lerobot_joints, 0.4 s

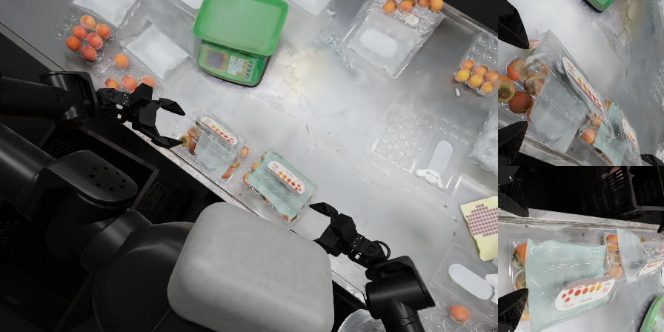R joints -15 -64 51 -124 -26 24 40, 255 -74 89, -6 74 -67, 99 -3 -12, 92. L joints -34 102 -96 -105 56 -26 -25, 248 375 101, 40 -63 -67, -77 -62 12, 92. Camera 146 31 1002, 15 12 -98, 63 -78 0
{"right_j1.pos": -15.3, "right_j2.pos": -63.7, "right_j3.pos": 50.5, "right_j4.pos": -123.6, "right_j5.pos": -26.2, "right_j6.pos": 24.3, "right_j7.pos": 40.5, "right_grip.pos": 100, "left_j1.pos": -33.5, "left_j2.pos": 102.3, "left_j3.pos": -96.1, "left_j4.pos": -104.8, "left_j5.pos": 55.9, "left_j6.pos": -26.3, "left_j7.pos": -25.4, "left_grip.pos": 100}

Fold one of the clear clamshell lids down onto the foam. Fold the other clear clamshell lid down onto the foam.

{"right_j1.pos": -13.1, "right_j2.pos": -63.3, "right_j3.pos": 52.3, "right_j4.pos": -122.1, "right_j5.pos": -24.0, "right_j6.pos": 21.4, "right_j7.pos": 39.0, "right_grip.pos": 100, "left_j1.pos": -32.1, "left_j2.pos": 99.6, "left_j3.pos": -99.1, "left_j4.pos": -101.8, "left_j5.pos": 54.3, "left_j6.pos": -30.0, "left_j7.pos": -23.3, "left_grip.pos": 100}
